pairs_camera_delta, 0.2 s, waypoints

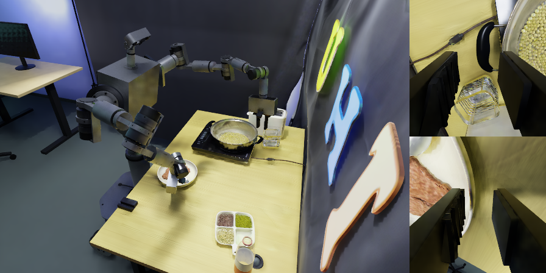R -156 240 1221, -13 54 83, -11 83 -55, 24. L 312 -58 1355, 7 88 47, -82 -21 53, 34. Camera 939, 0 -83 -56

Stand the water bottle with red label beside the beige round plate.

R: position x=+2 y=-8 z=-12 rotation rx=+0.3 ry=+0.2 rz=-0.2 grip=-1 | L: position x=+0 y=+0 z=+0 grip=-1
